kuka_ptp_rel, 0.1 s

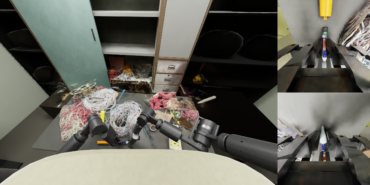R joints -51 107 34 -54 32 77 145, 387 71 20, 1 27 -96, -100 2 -1, 17. L joints -96 -94 137 -106 -12 103 -140, 384 159 30, -1 -24 -97, 100 0 -1, 9. Torso joints 185. Base. Camera 115 -1 800, 73 0 -68, 0 -100 0

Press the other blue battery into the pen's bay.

R: GRIP(0.0)
L: PTP_REL {A1 0.02, A2 0.19, A3 -0.15, A4 -0.21, A5 -0.06, A6 0.00, A7 0.11}
L: GRIP(5.2)
